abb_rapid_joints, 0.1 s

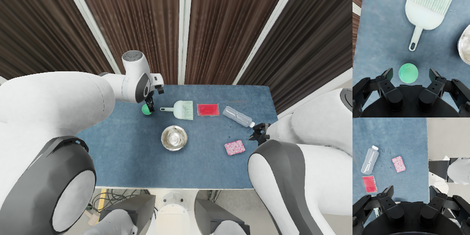R joints 0 -40 0 -154 0 113 45, 327 -249 298, -2 -1 -100, -100 1 2, 85. L joints -10 24 3 -117 -5 139 19, 584 172 91, -4 -3 -100, -93 -37 5, 85. Camera 223 -1 800, 38 4 -92, 9 -100 -1
T_ROB_R: MoveAbsJ [0.3,-39.7,0.1,-154.0,-0.1,112.9,45.5], vmax, fine, tool0;
T_ROB_R: g_MoveTo 84.9;
T_ROB_L: MoveAbsJ [-9.5,24.4,2.6,-116.9,-4.6,139.1,19.4], vmax, fine, tool0;
T_ROB_L: g_MoveTo 84.9;

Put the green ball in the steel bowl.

T_ROB_L: MoveAbsJ [-9.4,20.3,3.9,-121.3,-2.0,141.4,20.8], vmax, fine, tool0;
T_ROB_L: g_MoveTo 85.0;
